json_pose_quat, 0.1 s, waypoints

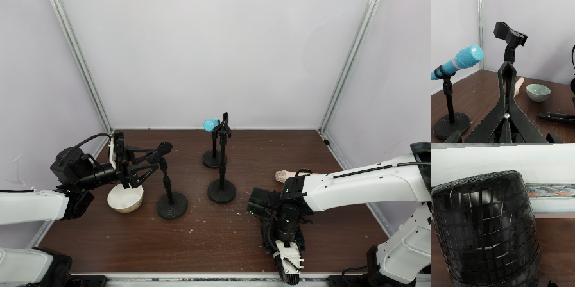R 100 -180 23, -5 -3 -100, 1 100 -3, 64. L 256 188 240, 37 -93 8, -93 -36 4, 67. Camera -172 6 645, 78 0 -63, 0 -100 0
{"right": {"position": [0.100, -0.180, 0.023], "rotation": [0.027, -0.003, -1.000, 0.015], "gripper": 0.064}, "left": {"position": [0.256, 0.188, 0.240], "rotation": [0.424, 0.569, -0.372, 0.599], "gripper": 0.067}}

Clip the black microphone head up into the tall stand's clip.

{"right": {"position": [0.100, -0.177, 0.022], "rotation": [0.024, -0.011, -1.000, 0.010], "gripper": 0.065}, "left": {"position": [0.256, 0.186, 0.244], "rotation": [0.419, 0.559, -0.376, 0.608], "gripper": 0.066}}
